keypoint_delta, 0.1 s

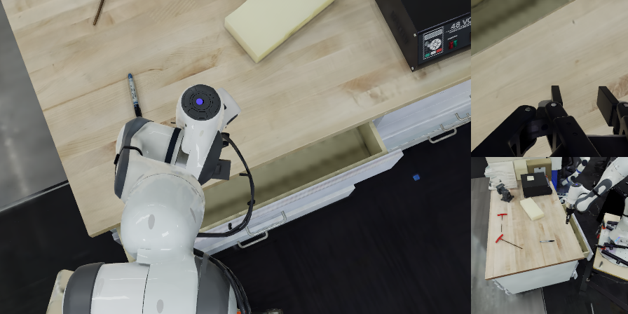R -89 1394 396, -8 100 5, -99 -9 8, 41. Camera 1525, 0 97 26, 100 0 0

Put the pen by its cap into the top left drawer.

R425527549504497524512504504
